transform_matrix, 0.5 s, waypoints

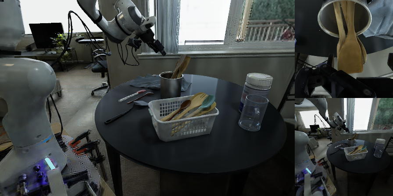R 703 90 293, 58 -21 -78, 33 94 -1, 88. Camera -1 -569 499, 59 67 -46, 74 -68 -3
matrix: -0.741 0.329 0.585 0.703 0.250 0.944 -0.214 0.090 -0.623 -0.012 -0.782 0.293; gripper: 0.088

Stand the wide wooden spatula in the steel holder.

matrix: -0.739 0.328 0.588 0.699 0.242 0.944 -0.223 0.088 -0.628 -0.023 -0.778 0.291
